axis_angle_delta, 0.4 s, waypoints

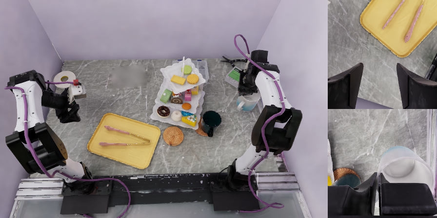R 370 -377 163, 45 -8 -89, -18 -98 0, 5. L 254 338 199, 22 -58 -79, -94 -35 0, 60. Camera -192 7 941, 52 -3 -85, -3 -100 2

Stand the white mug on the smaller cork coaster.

right position: -10.5 11.8 9.5; rotation: -0.01 -0.02 1.00 26.5; gripper: 0.0
left position: 0.0 0.0 0.0; rotation: -0.40 0.91 0.07 0.1; gripper: 6.0
